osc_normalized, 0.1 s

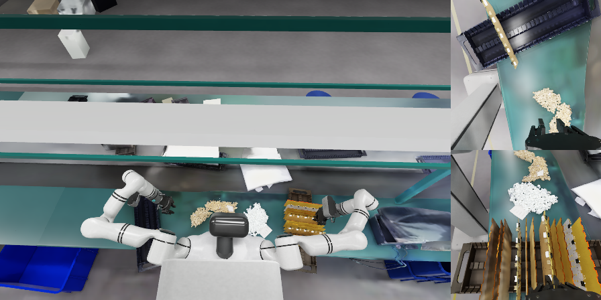R 223 -480 146, 3 39 -92, 99 -10 -1, 7. L 211 279 260, -4 -31 -95, 99 -10 -1, 28. Camera -167 -16 1355, 56 3 -82, 4 -100 -1

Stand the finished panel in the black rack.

[0.000, 0.000, 0.098, 0.000, 0.000, 0.000, 1.00, 0.005, -0.024, 0.002, 0.005, 0.008, -0.012, 0.18]
